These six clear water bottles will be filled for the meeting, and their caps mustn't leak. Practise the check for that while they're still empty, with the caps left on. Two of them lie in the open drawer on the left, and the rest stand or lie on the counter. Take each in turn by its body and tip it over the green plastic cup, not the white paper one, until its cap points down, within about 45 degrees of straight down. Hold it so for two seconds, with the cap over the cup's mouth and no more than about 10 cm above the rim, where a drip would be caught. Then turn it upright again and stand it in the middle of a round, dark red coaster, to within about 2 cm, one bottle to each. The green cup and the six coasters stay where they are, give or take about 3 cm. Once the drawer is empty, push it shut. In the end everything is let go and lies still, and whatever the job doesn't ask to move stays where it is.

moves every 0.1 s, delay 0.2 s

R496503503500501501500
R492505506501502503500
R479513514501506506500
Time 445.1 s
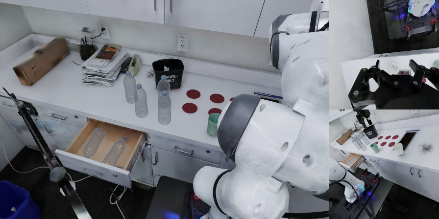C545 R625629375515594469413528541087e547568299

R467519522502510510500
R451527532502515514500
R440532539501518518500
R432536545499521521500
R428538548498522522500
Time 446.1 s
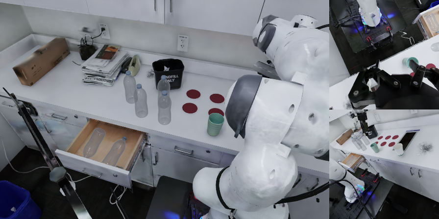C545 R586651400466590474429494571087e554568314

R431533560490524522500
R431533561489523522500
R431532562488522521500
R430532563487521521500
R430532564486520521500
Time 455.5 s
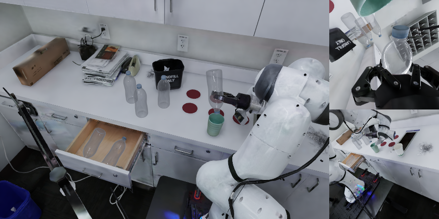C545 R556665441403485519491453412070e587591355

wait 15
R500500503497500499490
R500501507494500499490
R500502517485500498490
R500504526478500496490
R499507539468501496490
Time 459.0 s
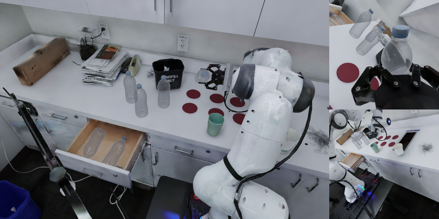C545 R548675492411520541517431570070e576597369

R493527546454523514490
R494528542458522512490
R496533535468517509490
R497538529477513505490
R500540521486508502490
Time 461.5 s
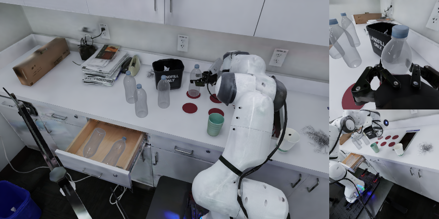C545 R544695514421536550554500584070e569611381

R501499499500499500518
R500499499500499500512
R504498495
R508497492
R520491484
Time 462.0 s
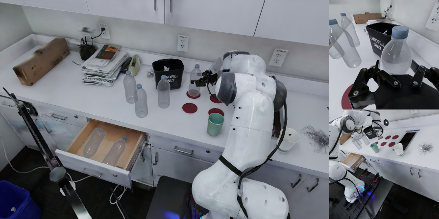C545 R544695514422536551554500584088e569611381

R530484476
R543474460
R551466445500496501500
R522468424502489503500
R489472409504482505500
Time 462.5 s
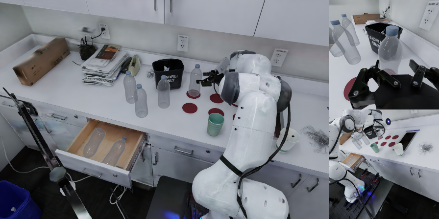C545 R555692511422535551555500584088e572609379

R448486412505477506500
R421496421506476507500
R406505442507478506500
R402510458507481506500
R415513473505487507500
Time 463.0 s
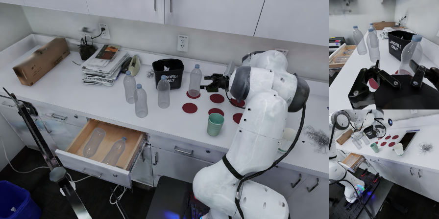C545 R548685488410526535536500593088e575600372

R430514484503492508500
R454512492502497508500
R471510496501501508500
R486506498502502505500
R494502498502501503500
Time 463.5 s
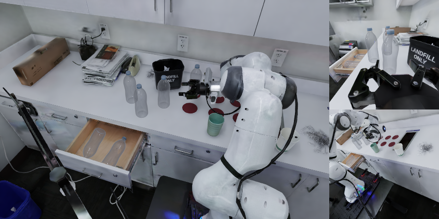C545 R519690481404516522522501597088e570602375

R497498497503501501500
R498496497503501501500
R498496497503501501500
R498496497
R498497496
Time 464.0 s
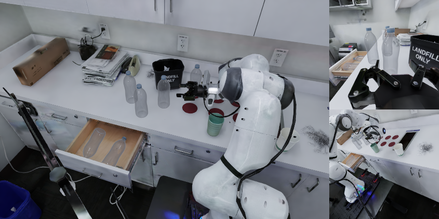C545 R517692482404514523523502597088e570604376

R499498496
R499500496
R500500497
R500499498
R500498499
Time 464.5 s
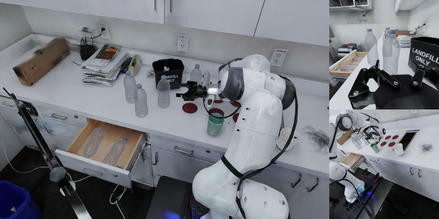C545 R516691481404512524524500597088e571604376

R500498499
hold
hold
hold
hold
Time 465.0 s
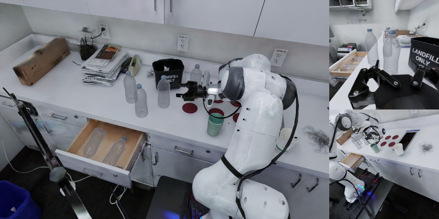C545 R516691481404512524524500597088e571603375

hold
R494502502500500501500
R488503503500500502500
R473505507500500503500
R459508510501500504500
R449511513501499503500
R445513515
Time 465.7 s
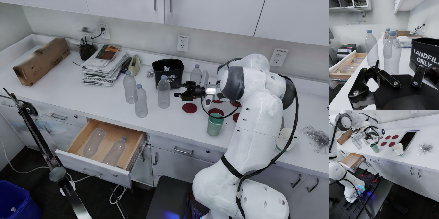C545 R512690481404511525525501597088e570603376

R457511515
R470509516
R486506515
R496505513
R500505512
